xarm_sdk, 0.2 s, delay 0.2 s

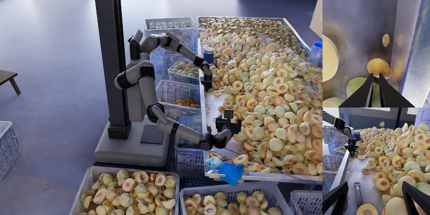R 566 -298 600, 14 99 3, 99 -15 9, 76. L 477 262 423, 0 0 -100, -100 -5 0, 8. Base. Camera 352 -1500 1461, -9 82 -56, 99 11 0
right.set_servo_cartesian([565.8, -297.9, 600.1, 69.7, -84.7, -168.0])
right.set_gripper_position(714)
left.set_servo_cartesian([476.9, 261.8, 422.8, -179.8, 0.0, -87.0])
left.set_gripper_position(75)
base.move(0.0, 0.0, 0.0)

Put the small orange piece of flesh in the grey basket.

right.set_servo_cartesian([565.8, -298.0, 600.1, 69.9, -84.6, -168.3])
right.set_gripper_position(720)
left.set_servo_cartesian([477.1, 260.2, 422.1, -179.6, -0.1, -87.2])
